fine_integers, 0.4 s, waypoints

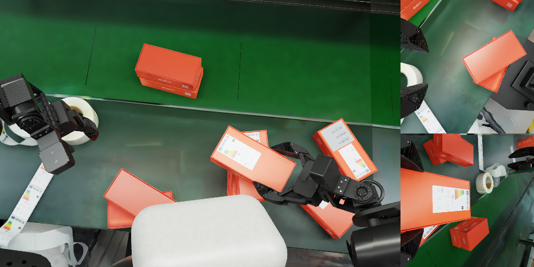R 312 -123 242, 34 75 -57, 92 -40 1, 86. L 313 308 252, -5 -15 -99, -56 82 -9, 50. Camera 116 1 1126, 28 3 -96, 11 -99 0
31183,-12318,24184,-20130,-13248,-10659,8637,31331,30791,25232,8899,-29085,1912,5012

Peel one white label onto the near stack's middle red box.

27751,-24853,23827,-21487,-11799,-11177,6978,28183,43355,22261,2776,-30636,684,4992
